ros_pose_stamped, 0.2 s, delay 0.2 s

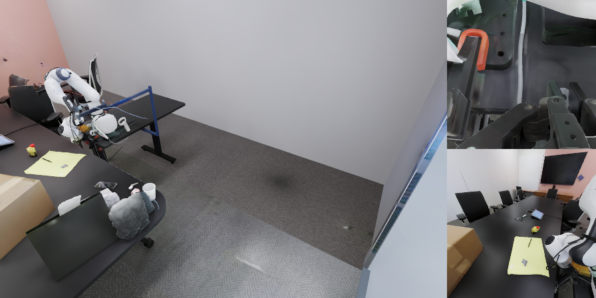R 188 221 27, -71 -4 -70, -8 100 3, 13. Camera 1096 2337 1281, -67 -48 -56, -58 81 0
pose: {position: {x: 0.1883, y: 0.2215, z: 0.0267}, orientation: {x: 0.045, y: -0.921, z: 0.003, w: 0.388}}
gripper: {position: 0.0131}

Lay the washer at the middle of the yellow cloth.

pose: {position: {x: 0.1873, y: 0.2212, z: 0.0277}, orientation: {x: 0.047, y: -0.919, z: 0.002, w: 0.392}}
gripper: {position: 0.0120}
